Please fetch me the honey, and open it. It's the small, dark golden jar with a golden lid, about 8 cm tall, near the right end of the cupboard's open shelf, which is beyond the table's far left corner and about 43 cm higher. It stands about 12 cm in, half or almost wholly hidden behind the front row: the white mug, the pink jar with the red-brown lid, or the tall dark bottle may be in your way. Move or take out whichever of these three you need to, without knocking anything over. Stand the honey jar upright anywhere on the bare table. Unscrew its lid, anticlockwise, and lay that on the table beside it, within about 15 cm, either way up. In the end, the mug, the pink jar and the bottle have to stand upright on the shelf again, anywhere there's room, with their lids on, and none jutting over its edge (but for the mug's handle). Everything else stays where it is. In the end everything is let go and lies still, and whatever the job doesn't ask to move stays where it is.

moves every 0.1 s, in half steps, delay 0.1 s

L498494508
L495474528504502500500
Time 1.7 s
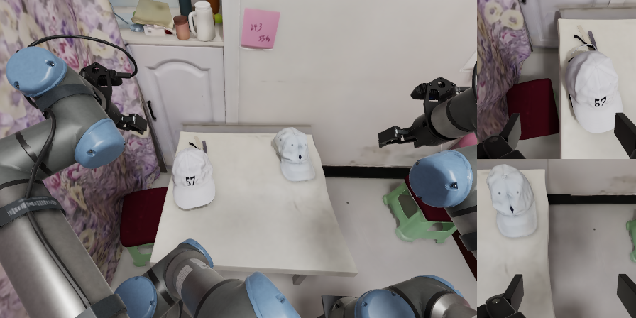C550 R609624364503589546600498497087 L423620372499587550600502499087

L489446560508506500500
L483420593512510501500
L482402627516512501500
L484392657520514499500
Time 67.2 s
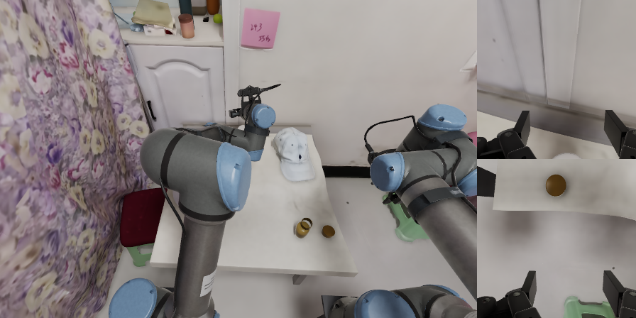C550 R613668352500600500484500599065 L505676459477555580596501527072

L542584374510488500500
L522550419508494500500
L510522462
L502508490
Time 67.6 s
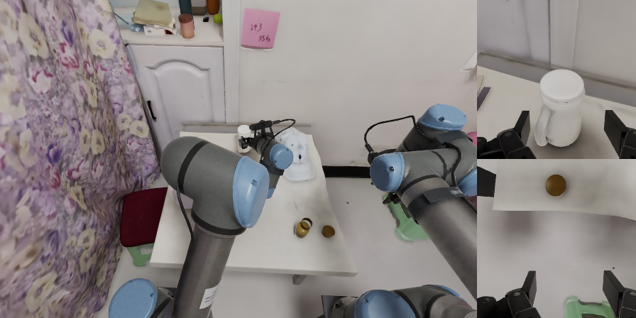C550 R613668352500600500484500599065 L512690439471550582594499534072

L500504498
L500504498
L500504498
hold
hold
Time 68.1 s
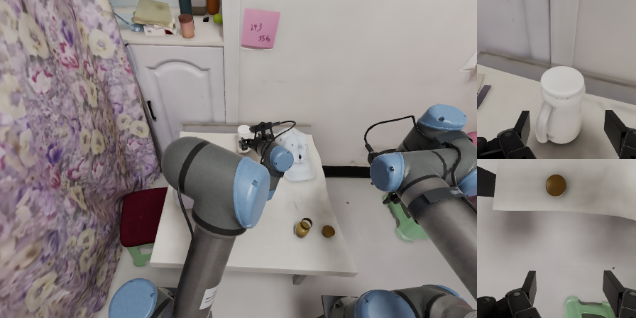C550 R613668352500600500484500599065 L513690438471549582594500534072

hold
hold
L496506510500500500515
L491512520500500500515
L491510520500500500514
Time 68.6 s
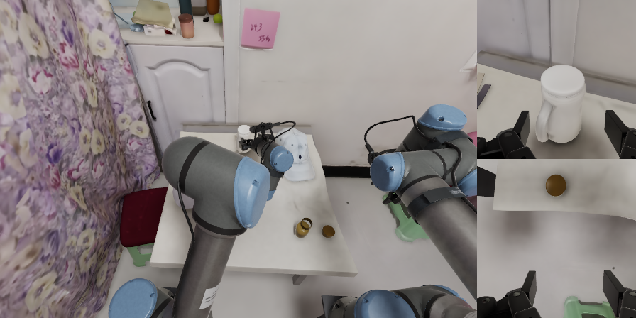C550 R613668352500600500484500599065 L512691439471550582594500534079

L491510522
L491510524
L491510524
L491510522
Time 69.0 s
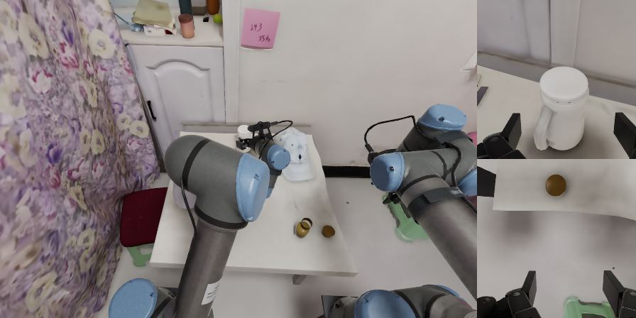C550 R613668352500600500484500599065 L511693443471550582594500534087

L489512523
L489510523
L491510524
L491510526
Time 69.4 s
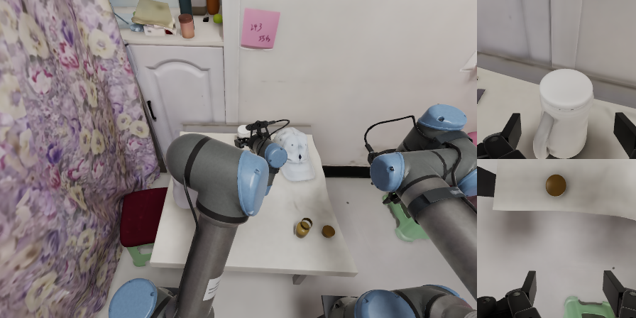C550 R613668352500600500484500599065 L509696446471550582594500534087

L491512524
L491512524
L491512524
L491510524
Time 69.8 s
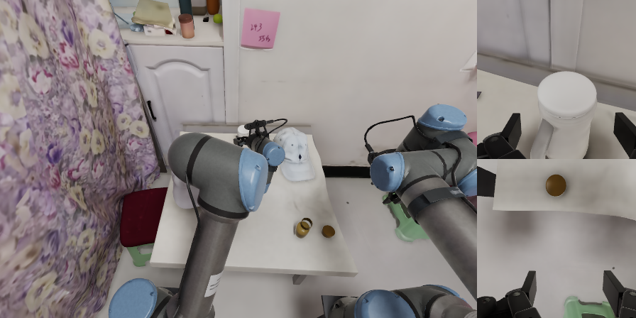C550 R613668352500600500484500599065 L508698451471550582594500534087

L491510524
L491512526
L491510524
L491510524
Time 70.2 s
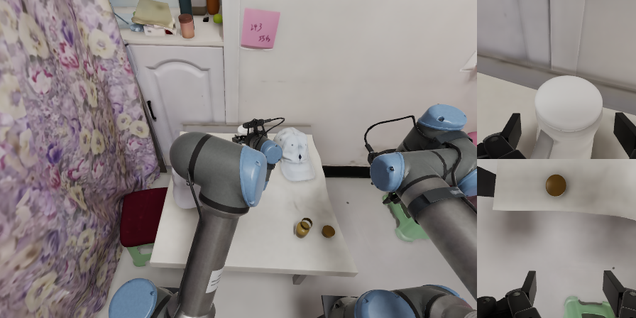C550 R613668352500600500484500599065 L506700454471550582594500534087

L491512524
L491510522
L495504512500500500460
L498498504500500500460
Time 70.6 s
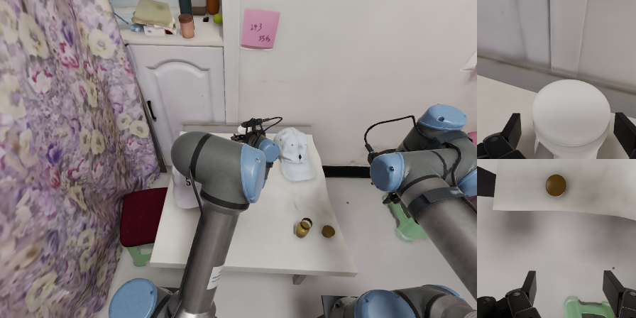C550 R613668352500600500484500599065 L505702458471550582594500534086

L500500502500500500460
L498500502500500500460
L498498502500500500460
L498500502500500500460
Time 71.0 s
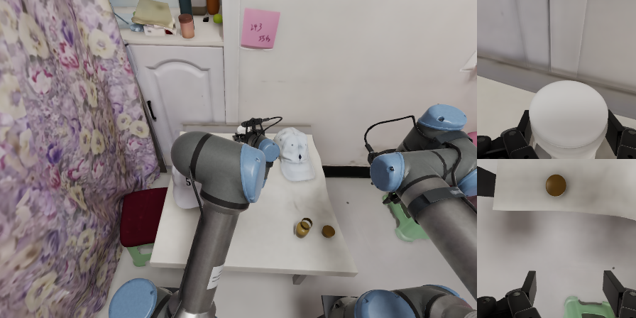C550 R613668352500600500484500599065 L505702458471550582594500534067

L500500500
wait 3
L500482500
L500464500
L496434504
L492418508500502500490
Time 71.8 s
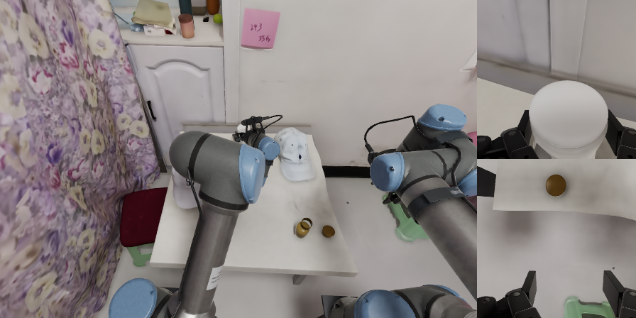C550 R613668352500600500484500599065 L505699458471550581594500534067

L477400519500510500490
L466390530502514500490
L456384540502518500490
L454384542502518500490
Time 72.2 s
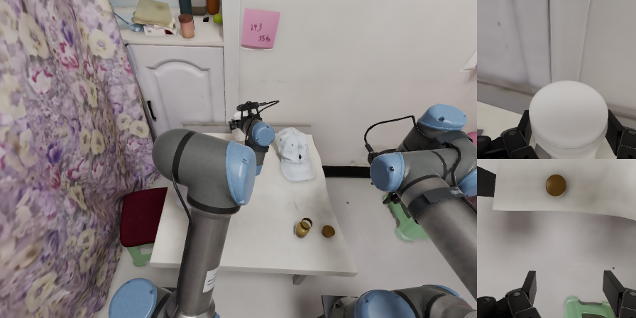C550 R613668352500600500484500599065 L500680463477550583596501527067

L450380544502520500490
L450378542502520498490
L450378542500522498490
L452380542500520500490
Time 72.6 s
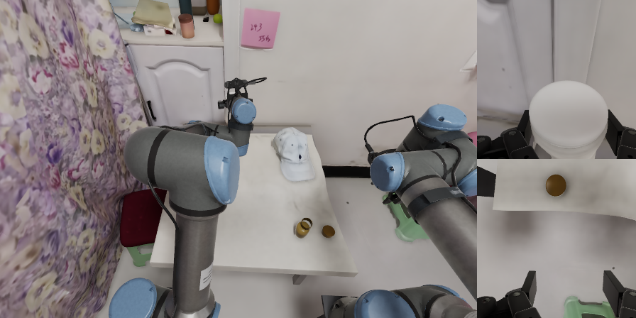C550 R613668352500600500484500599065 L492662469486550585599500516067

L452380544502520500490
L452380544502520500490
L450378542502520500490
L450378542502520500490
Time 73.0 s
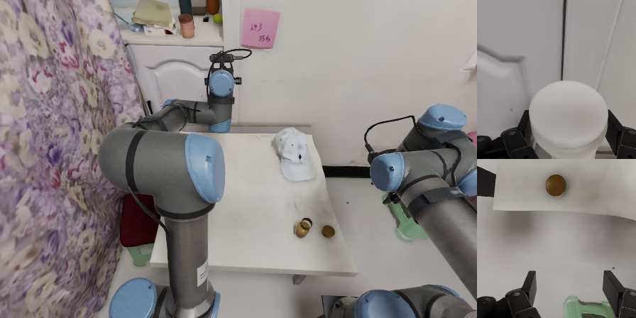C550 R613668352500600500484500599065 L483642477497550586600500503067

L450378542502520500490
L450380542502520500490
L452380540502520500490
L452380540502520500490
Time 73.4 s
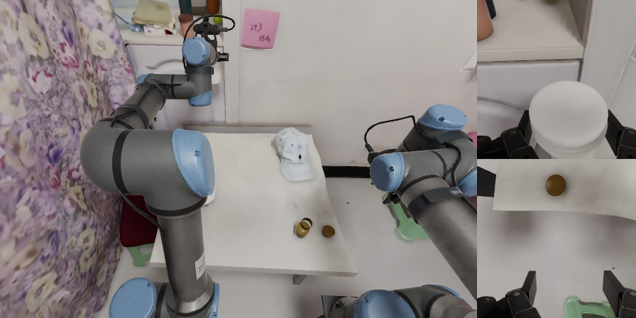C550 R613668352500600500484500599065 L474621485508550586600500490067

L452380540502522500490
L450384542500520500490
L452388540500520500490
L454390540500518500490
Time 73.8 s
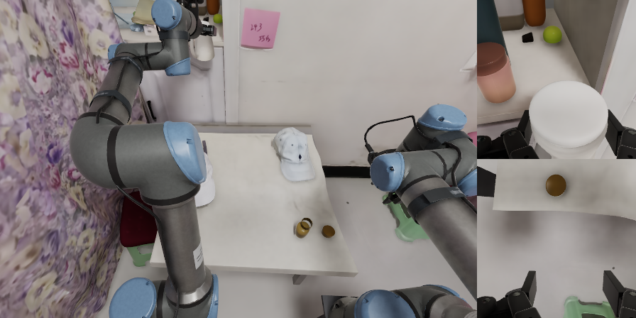C550 R613668352500600500484500599065 L465600493519550584597500477067

L464414530502516500490
L473436523502512500490
L488470509
L494484504
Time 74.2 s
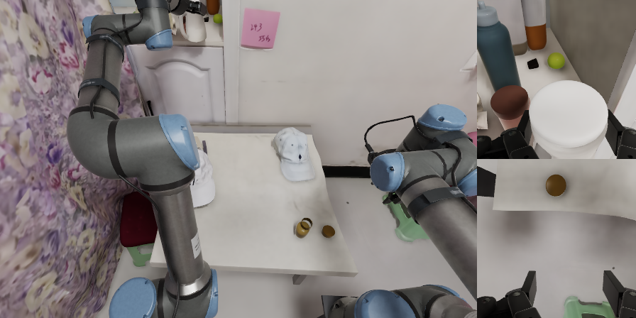C550 R613668352500600500484500599065 L459586498527550582595500469067

hold
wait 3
L504498508
L507500530
L513506559
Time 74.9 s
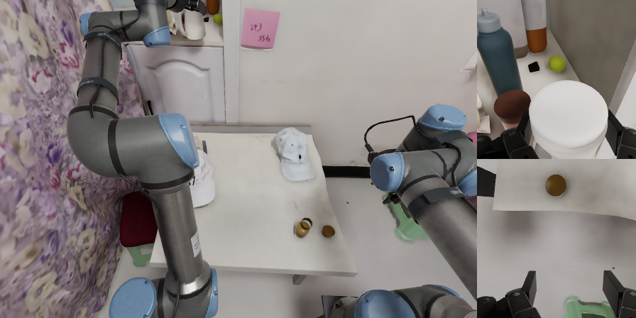C550 R613668352500600500484500599065 L458585499528550582595500468067

L522516579
L528524587
L532530586
L530536574
